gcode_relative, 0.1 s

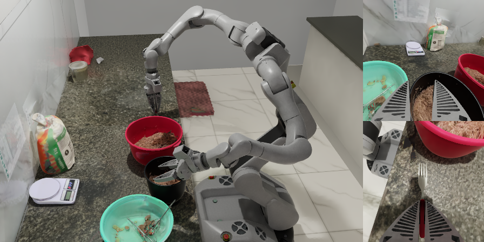R 489 -278 104, -4 14 -99, 96 27 0, 10. L 501 378 206, 74 -38 -55, -36 -92 15, 59. Camera 536 1569 1289, -9 -82 -56, -99 11 0

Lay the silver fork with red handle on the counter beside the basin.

T1 G91 G1 X-0.3 Y-0.8 Z-14.0 A0.0 B0.0 C0.0 S0.0
T2 G91 G1 X3.7 Y3.3 Z0.3 A0.1 B0.4 C-0.2 S59.5
